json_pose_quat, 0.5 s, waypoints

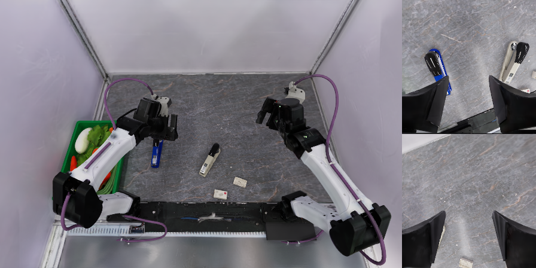R 315 -232 234, 86 -2 -51, -15 -96 -22, 81. L 283 167 161, 53 -31 -79, -28 -94 19, 68. Camera -161 14 954, 48 2 -87, 1 -100 -2
{"right": {"position": [0.315, -0.232, 0.234], "rotation": [0.059, -0.861, 0.119, -0.491], "gripper": 0.081}, "left": {"position": [0.283, 0.167, 0.161], "rotation": [0.134, 0.940, -0.106, 0.297], "gripper": 0.068}}

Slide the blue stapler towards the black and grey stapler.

{"left": {"position": [0.327, 0.231, 0.095], "rotation": [0.008, 0.980, -0.033, 0.196], "gripper": 0.054}}
